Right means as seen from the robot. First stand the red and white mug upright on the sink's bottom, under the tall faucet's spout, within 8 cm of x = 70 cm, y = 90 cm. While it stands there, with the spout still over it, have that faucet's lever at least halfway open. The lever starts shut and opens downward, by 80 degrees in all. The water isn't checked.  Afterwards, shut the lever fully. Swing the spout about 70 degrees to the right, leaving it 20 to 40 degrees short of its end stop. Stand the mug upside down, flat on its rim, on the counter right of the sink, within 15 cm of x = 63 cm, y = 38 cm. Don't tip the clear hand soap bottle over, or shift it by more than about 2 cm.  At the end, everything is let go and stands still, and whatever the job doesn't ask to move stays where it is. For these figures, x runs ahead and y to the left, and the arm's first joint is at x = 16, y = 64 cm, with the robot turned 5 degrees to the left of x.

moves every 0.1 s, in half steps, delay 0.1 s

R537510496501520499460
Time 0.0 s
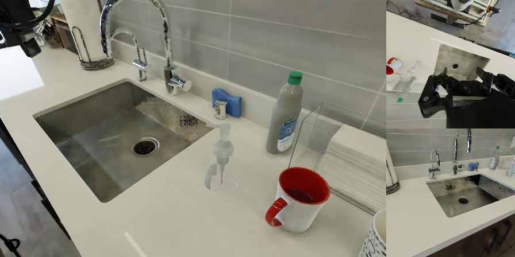C538 R428530342498598520410489543083e348483243

R573520491500540497460
R607530487502556496461
R625536480499564496471
R630538479497566494481
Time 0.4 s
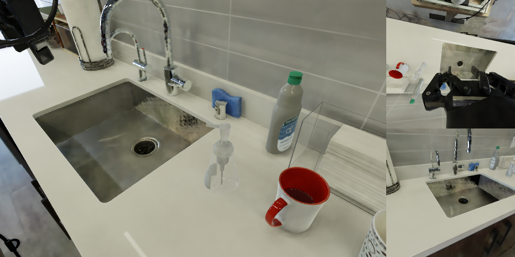C538 R435532342501598522417489555061e347481245

R630538479496568496491
R630536479496568496500
R630534482496568496500
R632530482495568494500
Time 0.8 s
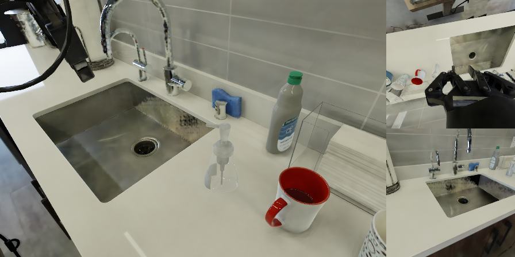C538 R453538339510597521439490579042e349476255

R632526482495568494500
R634526484493568495500
R634526484493568495500
R635528485493568495500
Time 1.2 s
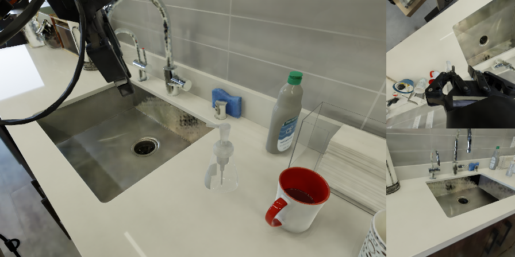C538 R473544336519597514473491596042e357470267

R637528487492568497500
R637530487492568497500
R637532487492568497500
R637534487493568495500
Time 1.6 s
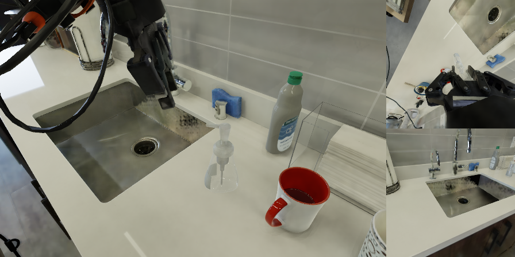C538 R491549333523597505507493600042e369467278

R637536487493568495500
R637538487494568497500
R638540488493568498500
R638542488493568498500
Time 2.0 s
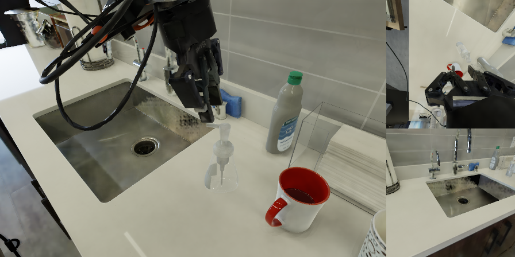C538 R509555331524597494540495592042e385467287

R635542488492568500500
R632542485493570501500
R632540485491570502500
R632540482491568502500
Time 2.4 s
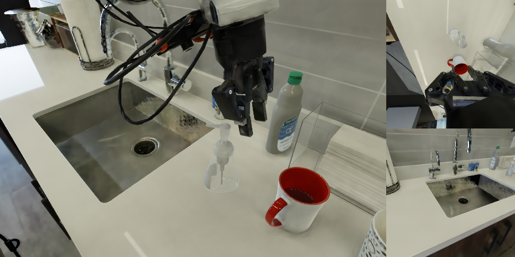C538 R526563329522596485568496573042e403473295

R630540482491564502500
R625544483491558502500
R618546487493552501500
R605550491493538501500
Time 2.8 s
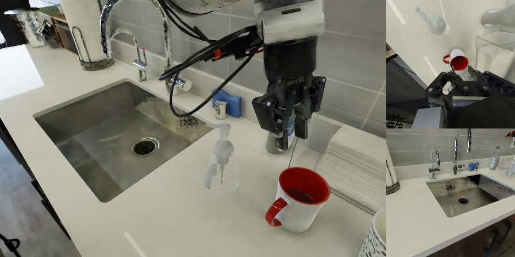C538 R543570326515596476587499549042e420483302

R591554496496526501500
R562536500499516501500
R537518502501510501500
R518498502503508503500
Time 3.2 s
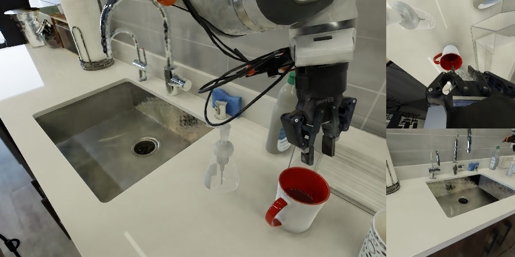C538 R555578324513595472592500539042e432495306

R507488502503506503500
R501486501503506503500
R500490500503504503500
hold
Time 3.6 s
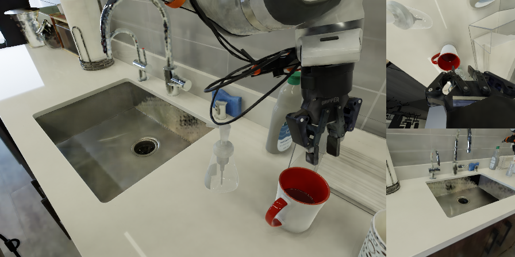C538 R556578325512595472592500538042e434497307

hold
R500504500
R500504500
hold
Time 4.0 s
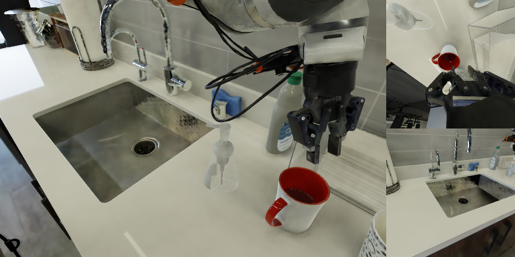C538 R557577325511596472593500537042e435498306

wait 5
R500528500
R504558499
R507578493
R510588488
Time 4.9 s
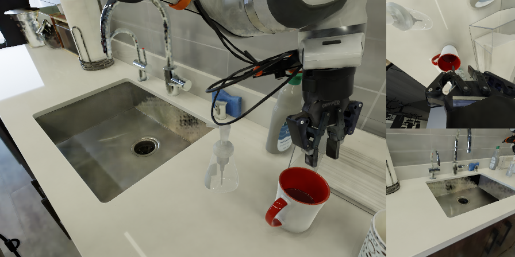C538 R556581325510596472593501537042e436499307

R512578484
R511562485
R509542489
R506528495
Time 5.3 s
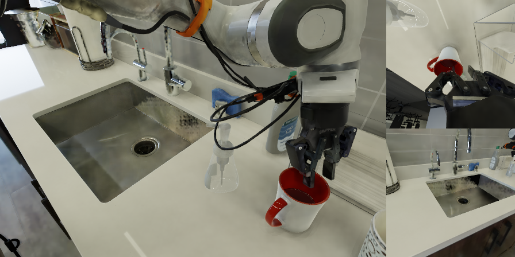C538 R558592322509595472593502537042e438502307

R504520496
R503516497
R503512497502500496494
R501510499502500496494
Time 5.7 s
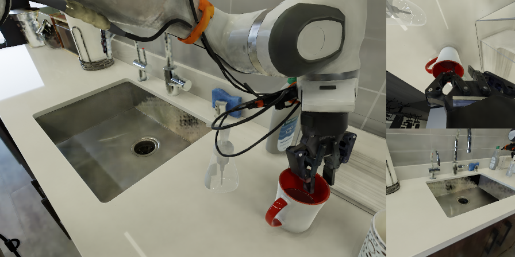C538 R558594322509595472593502537041e439503307

R503508500502500496489
R503508500502500496494
R503508500502500496466
R501508499502502496470
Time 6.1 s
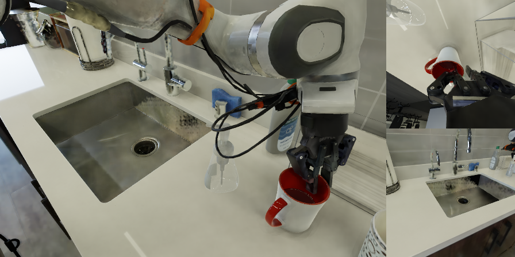C538 R558595322510596472593502537027e439503307

R499504499501502499474
R497500500500500500483
R499498501500500500492
R497498500500500500492
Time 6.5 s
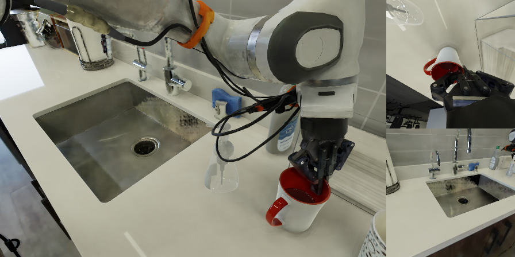C538 R559596321510596472593500536007e439503307

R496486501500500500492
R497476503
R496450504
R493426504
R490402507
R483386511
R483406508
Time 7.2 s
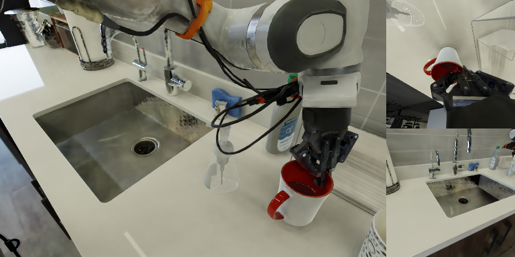C538 R559590322512596473593499536007e437501307

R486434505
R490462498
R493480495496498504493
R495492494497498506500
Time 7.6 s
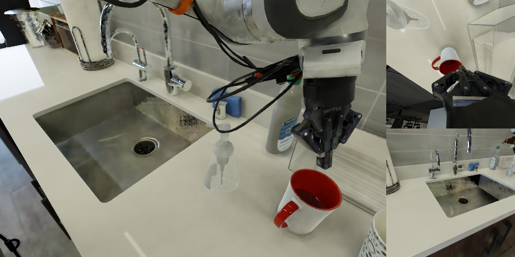C538 R558581324512596474593498536000e435498306

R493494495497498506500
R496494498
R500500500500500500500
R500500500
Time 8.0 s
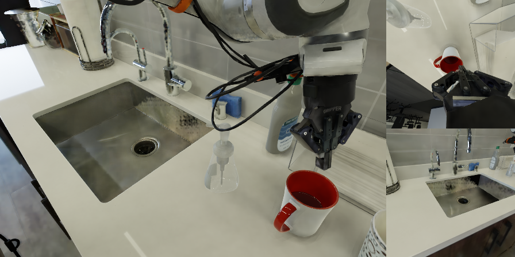C538 R557580323511596473594500535000e435498306

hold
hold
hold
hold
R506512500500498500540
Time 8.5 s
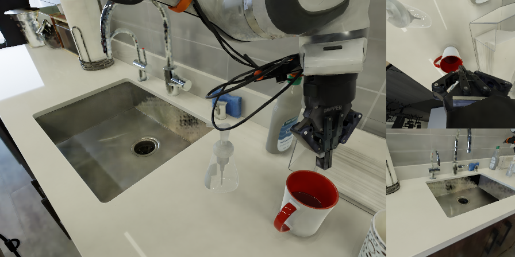C538 R557580323511596473594500535000e435498306

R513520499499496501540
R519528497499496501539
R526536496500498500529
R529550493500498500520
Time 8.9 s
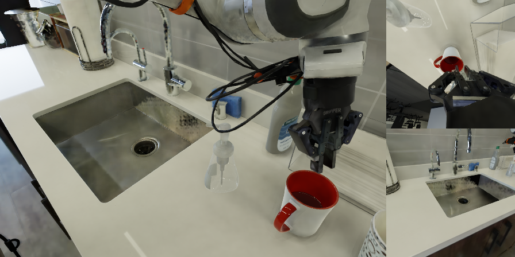C538 R557582322510596472593501536025e435498307

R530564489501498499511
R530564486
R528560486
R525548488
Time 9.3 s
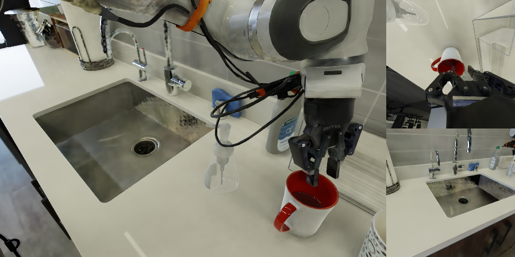C538 R558589321509596472593502536041e437501307

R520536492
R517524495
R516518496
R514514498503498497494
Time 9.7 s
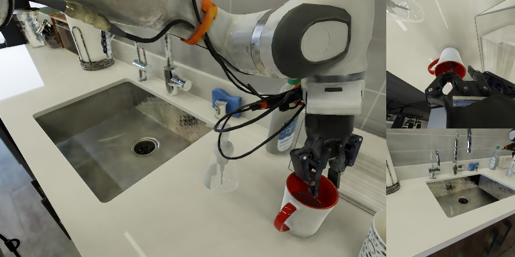C538 R559594319509595472593502535041e439504307

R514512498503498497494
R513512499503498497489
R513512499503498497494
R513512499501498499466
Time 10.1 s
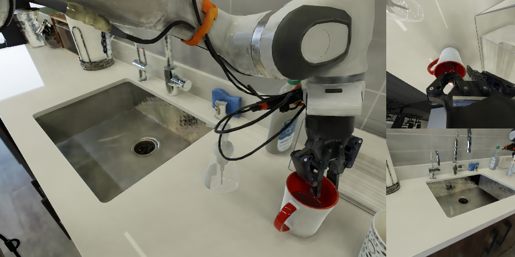C538 R560594319510595472593501536031e439504307

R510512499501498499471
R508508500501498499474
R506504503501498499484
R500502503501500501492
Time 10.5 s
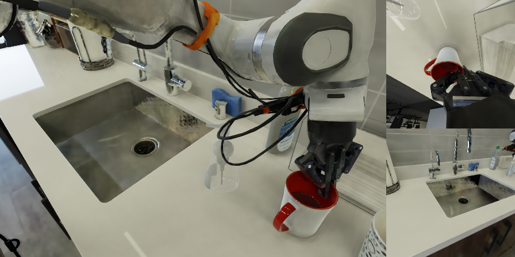C538 R561596319511595472593500536008e440504307

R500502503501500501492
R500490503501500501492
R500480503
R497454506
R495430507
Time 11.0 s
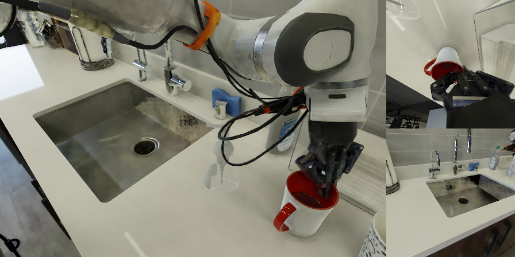C538 R561596319511596473593500537008e440504307

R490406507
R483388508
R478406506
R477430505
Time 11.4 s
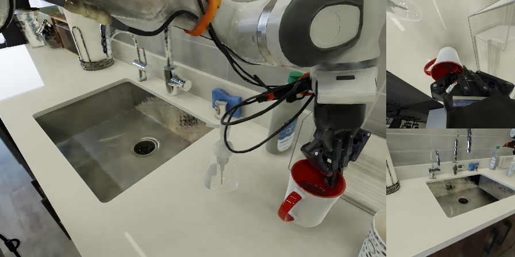C538 R562587320511596474593499537008e439504306

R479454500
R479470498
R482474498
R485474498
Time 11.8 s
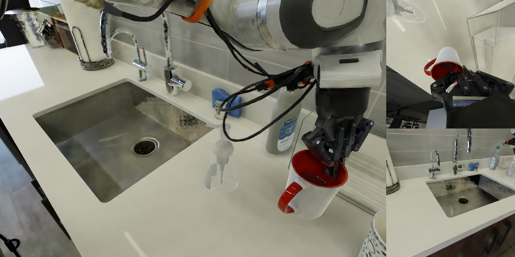C538 R561583321511596474593499537008e438502306

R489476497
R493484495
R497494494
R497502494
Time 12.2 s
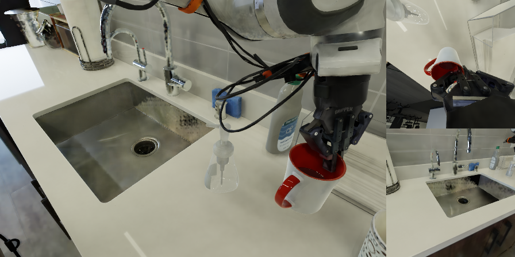C538 R560580321510596474593500536008e437500306

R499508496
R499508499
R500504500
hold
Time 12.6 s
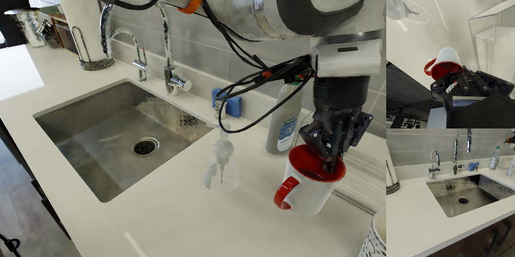C538 R559580320509596473593501536008e437500306

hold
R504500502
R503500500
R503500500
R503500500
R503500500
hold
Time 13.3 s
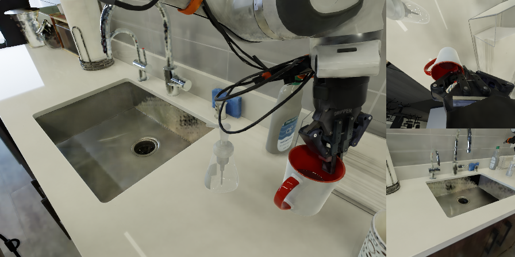C538 R559580321510596473593501536008e437500306

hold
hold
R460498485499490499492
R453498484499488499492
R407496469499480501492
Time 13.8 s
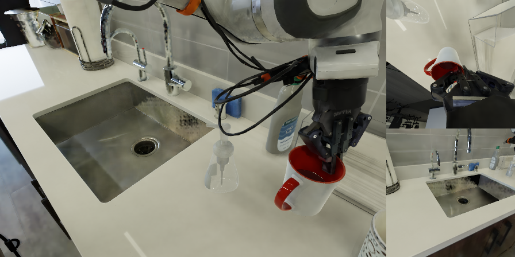C538 R559581321511596473593500537008e436500306

R369492457499474501492
R340490449499468501492
R318490446499464501492
R308490447500462503492
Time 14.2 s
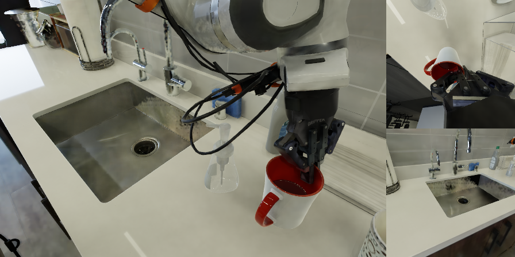C538 R545581315515595474587500549008e423485301

R311492464501462501492
R320490483501462499492
R335488515500462497492
R347486540500462497492
